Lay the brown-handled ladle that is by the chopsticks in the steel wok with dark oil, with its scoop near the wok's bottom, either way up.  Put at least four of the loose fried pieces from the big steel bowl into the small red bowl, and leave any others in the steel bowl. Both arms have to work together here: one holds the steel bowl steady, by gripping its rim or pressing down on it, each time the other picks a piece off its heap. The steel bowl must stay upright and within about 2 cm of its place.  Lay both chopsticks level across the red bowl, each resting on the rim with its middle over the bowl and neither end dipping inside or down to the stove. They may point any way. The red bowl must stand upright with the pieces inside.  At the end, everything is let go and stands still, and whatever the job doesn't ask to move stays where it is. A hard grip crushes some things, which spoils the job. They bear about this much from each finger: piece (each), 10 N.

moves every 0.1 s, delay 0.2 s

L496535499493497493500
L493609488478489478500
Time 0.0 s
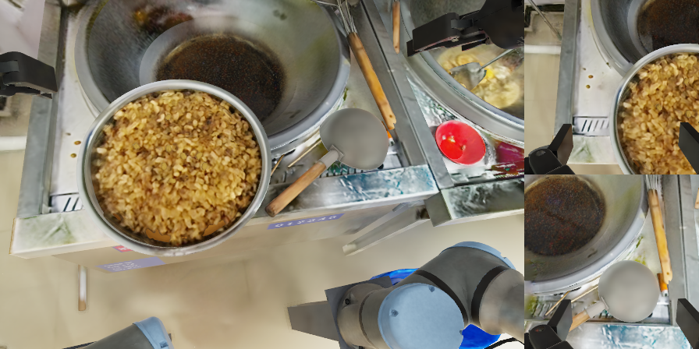C565 R572585345490587548598500521087 L429586313489589545598502519087

L493600488480489480500
L501619473475484474500
L508592471480486477500
L507575475483489481500
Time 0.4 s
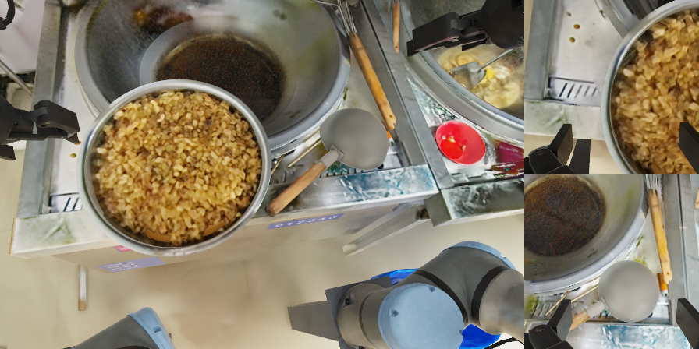C565 R572585345490587548598500521087 L427618309506597524594486532087

L503517493496497495500
hold
hold
hold
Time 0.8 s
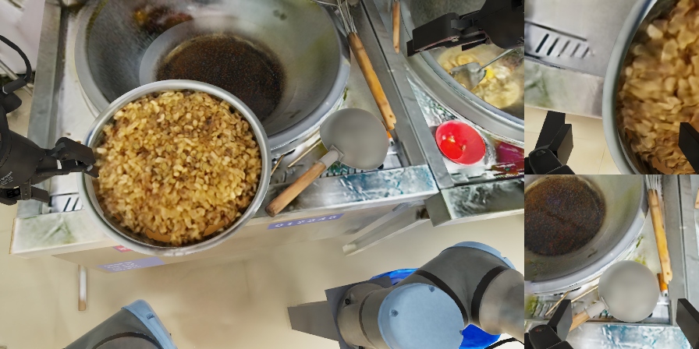C565 R572585345490587548598500521087 L429637303521597511587476544087

R499502500
R497507502499502500500
R494514503497505501500
R491522505496508501500
R488530506495510502500
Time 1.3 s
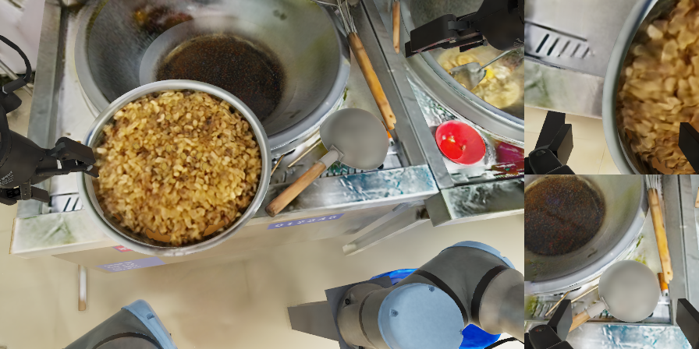C565 R571587346491588547598500519087 L429637303521597511587476544087

R485536506495512501500
R484541505494514501500
R483545504494515500500
R482549503494516500500
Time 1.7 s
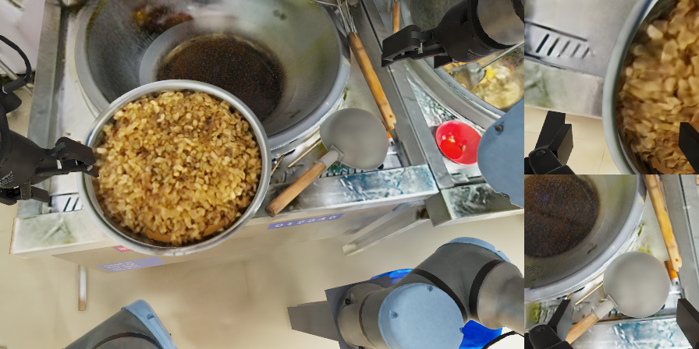C565 R566599347496591542600503504087 L429637303521597511587476544087

R482552501495518500500
R482554498496519499500
R484555496497520499500
R485554494498519498500
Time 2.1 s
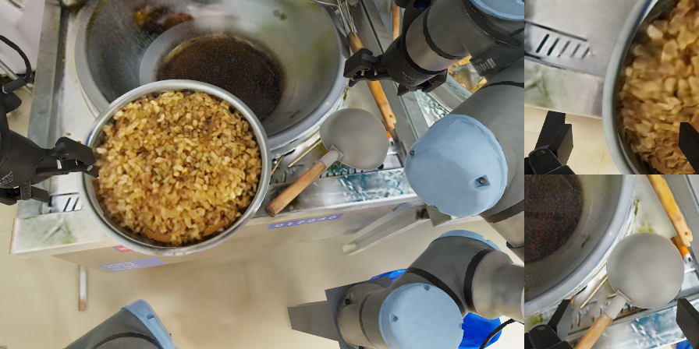C565 R560618348505593536598502481087 L429637303521597511587476544087

R488553493499519497500
R490551491500519497500
R492548490502518497500
R494545489503517497500
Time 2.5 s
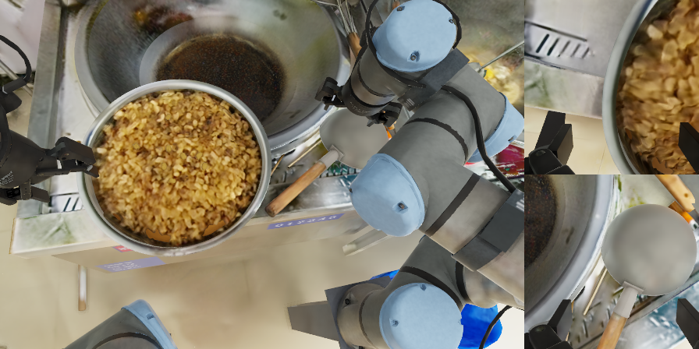C565 R555638345516594532591499458087 L429637303521597511587476544087

R496542489504516496500
R498538489504515497500
R500533490505513497500
R501528491505511498500
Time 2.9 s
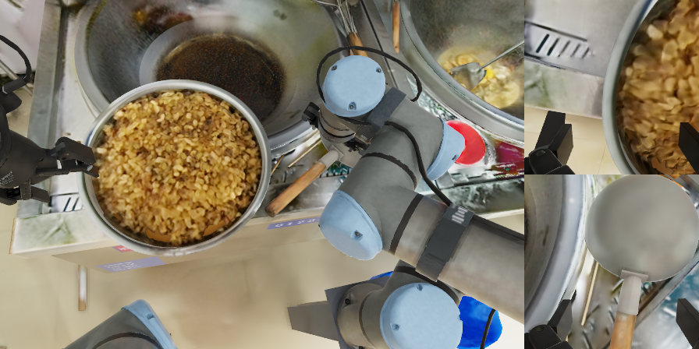C565 R553653341527591531579498439087 L429637303521597511587476544087

R501524492504510498500
R501519494504508498500
R501514496503506498500
R501508497502503499500
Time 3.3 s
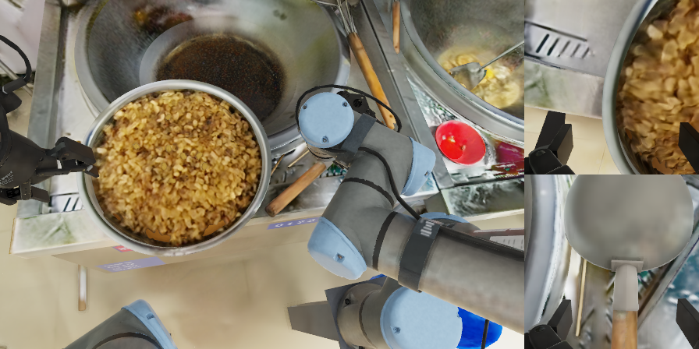C565 R554663338533589532571499429087 L429637303521597511587476544087

R501503498
R500501499
hold
hold
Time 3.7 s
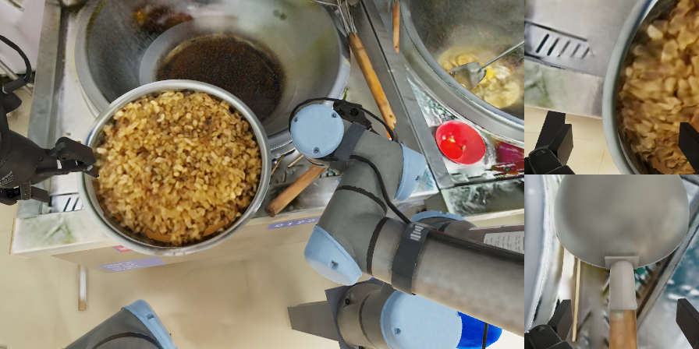C565 R554664338535588533569500427087 L429637303521597511587476544087

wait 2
R502505502500500500462 L501506501500500500467
R505511504500500500462 L503511502500500500467
R507514506500500500463 L504516502500500500468
R507514506500500500478 L504515502500500500484
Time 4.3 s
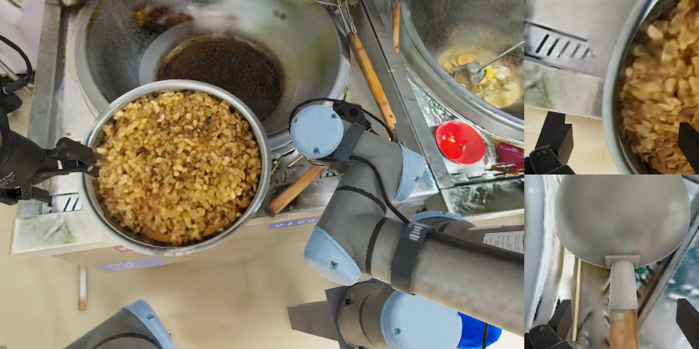C565 R555666338534588533569500428072 L430639303521597511587476544071

R507514506500500500494 L503516502
R506512505 L503513502
R506511504 L503514501
R505510504 L503514501
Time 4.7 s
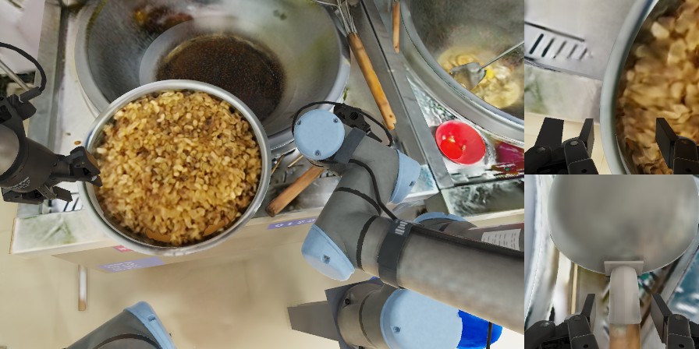C565 R557671340534588533569500428050 L431644304521597511587477544055

R506511505 L503516502
R505511505 L504516502
R504508503 L503511501
R502504501500500499460 L502505501500500499460
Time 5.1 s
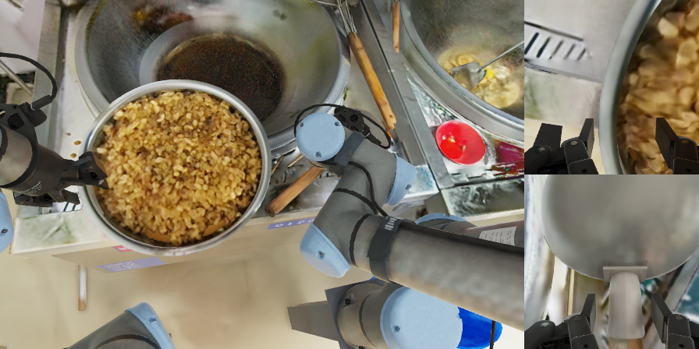C565 R558675342534588533569500428050 L432650304521597511587477544055

R501500501500500500460 L500501501500500499460
R501500501500500500460 L500501500500500500460
R500499501500500500466 L499500500500500500461
R500500500500500500470 L499500500500500500476
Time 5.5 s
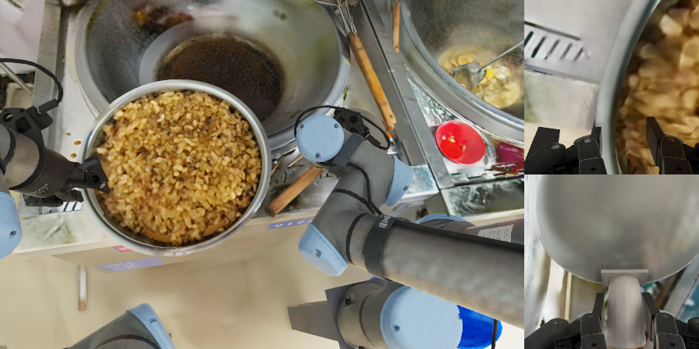C565 R559676342534588533569500428030 L433651305521597511587476544024

R500500500500500500470 L500500500500500500486
R499500501500500500470
hold
hold
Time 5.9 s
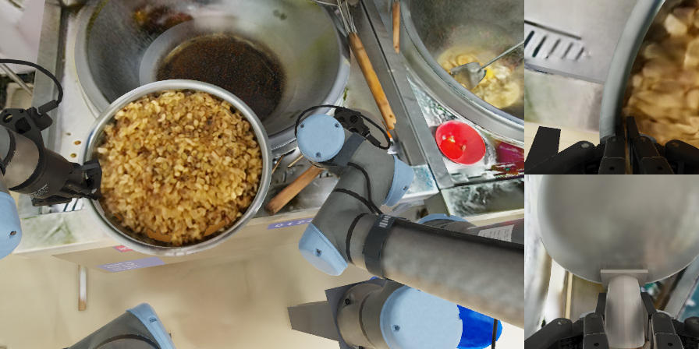C565 R559676342535588533569500428030 L432651304521597511587476544004

hold
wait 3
R502494502503500497490
R504488503506500494490
R505483505509500492490
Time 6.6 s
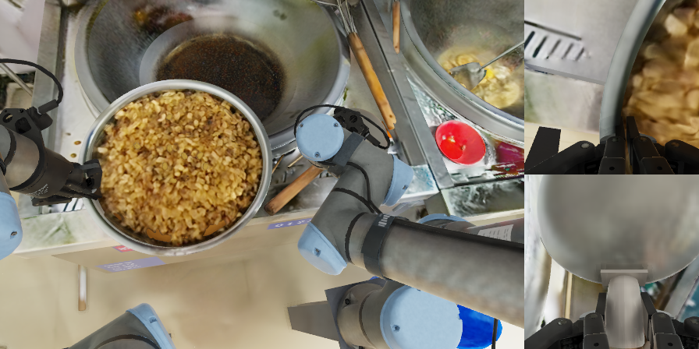C565 R559676342536587533569499427031 L432651304521597511587476544004

R503486504507500493490
R504486505507500493490
R504486505507500493490
R505485506508500493490
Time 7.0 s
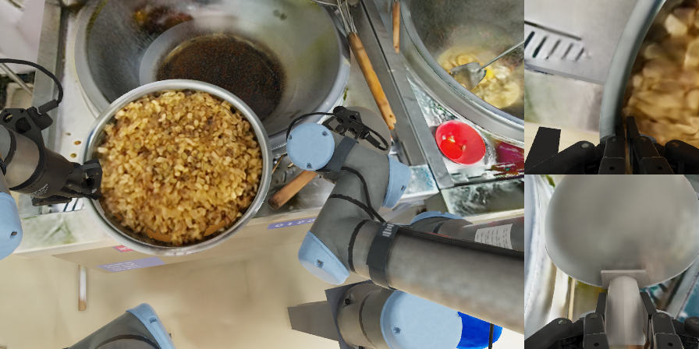C565 R561671344544580541569500427030 L432651304521597511587476544004

R504486505507500493490
R503491503504500495490
R502491503504500496490
R503492504504500496490
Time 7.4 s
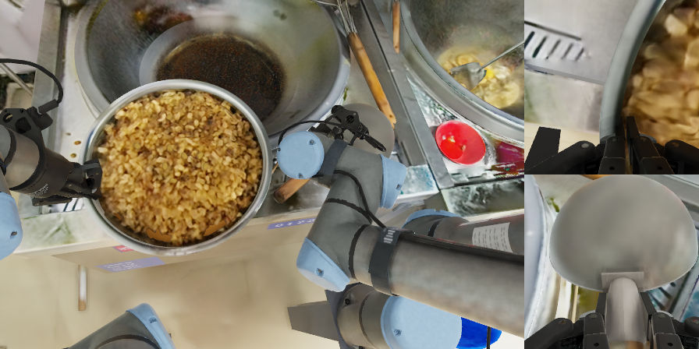C565 R563666345551572548569500427030 L432651304521597511587476544004

R503490505505499496490
R503491504504499496490
R503492503504500496490
R503493503504500496490
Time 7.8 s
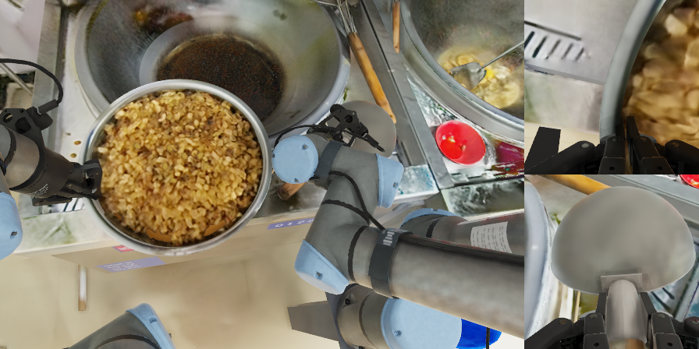C565 R564663347554567551569500428030 L432651304521597511587476544004

R502493503503500497490
R501495502
R501495501
R500495501
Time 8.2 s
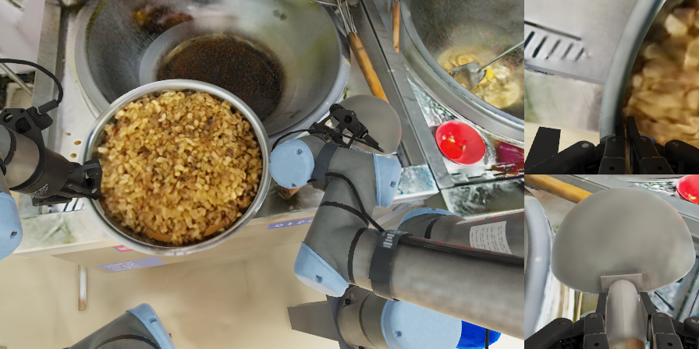C565 R565661348557563553569500428030 L432651304521597511587476544004

R500494501
R500495501
R500495501
R500495500
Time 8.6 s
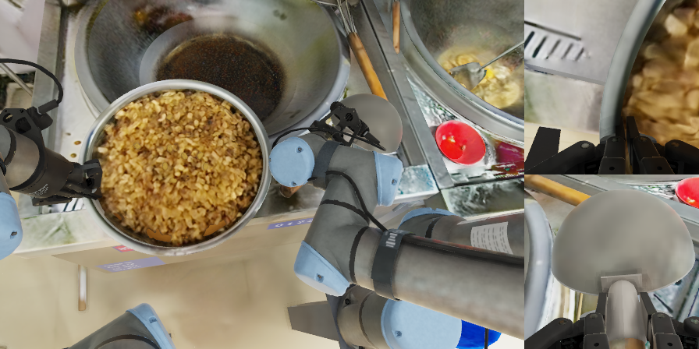C565 R565659348556563554569500428030 L432651304521597511587476544004

R500496500
R500496500
R500497501
R500496501
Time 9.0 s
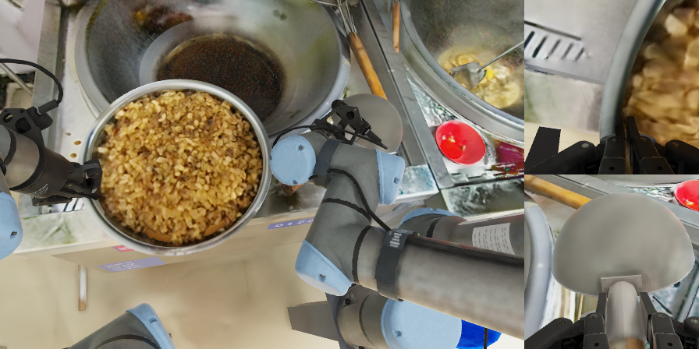C565 R565658348557563553569500427030 L432651304521597511587476544004

R500497501
R500496500
R500497500
R500496500
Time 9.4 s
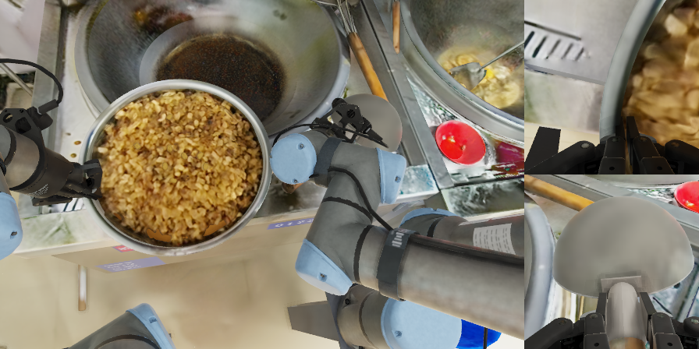C565 R565657348557563554569500428030 L432651304521597511587476544004

R500497501
R500496500
R500497500
R500498500
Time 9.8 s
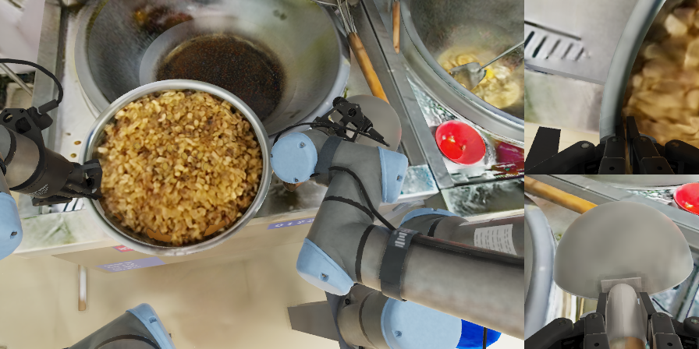C565 R565656348557563553569500428030 L432651304521597511587476544004

hold
hold
hold
hold
